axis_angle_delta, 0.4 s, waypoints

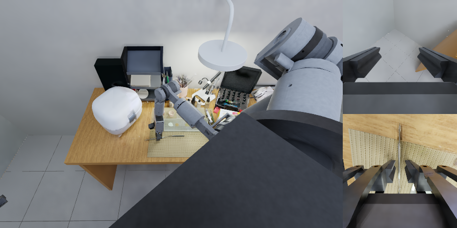R 527 -299 25, 5 8 -100, 86 -50 0, 21. L 695 469 83, 73 -1 -68, 1 -100 2, 74. Base. Head -40 52. Camera 94 -39 873, 47 -40 -79, -65 -76 0

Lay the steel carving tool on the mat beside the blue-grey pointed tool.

right position: -0.1 0.1 -0.9; rotation: 0.71 0.11 -0.70 0.3; gripper: 2.4
left position: 0.0 0.0 0.0
base: 0.0 0.0 0.0
head: 0.1 0.0
